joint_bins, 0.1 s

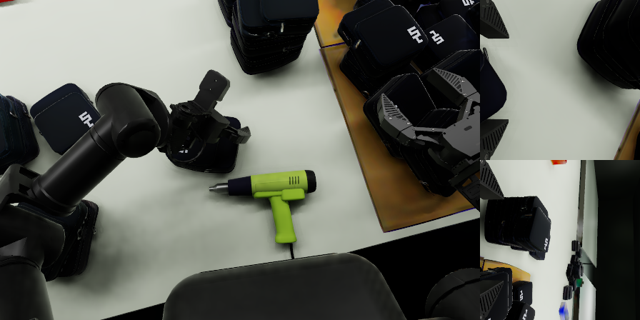R joints 42 -18 -52 -159 -49 44 21, 377 -317 279, 91 31 -27, 32 -95 1, 101. L joints -47 33 -56 -106 76 68 25, 452 -12 24, 35 -39 -85, -74 -67 0, 100. Camera 155 8 777, 23 -3 -97, -14 -99 0

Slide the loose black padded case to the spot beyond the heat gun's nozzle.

124 118 136 129 124 130 121 160 130 139 129 122 126 125 122 237
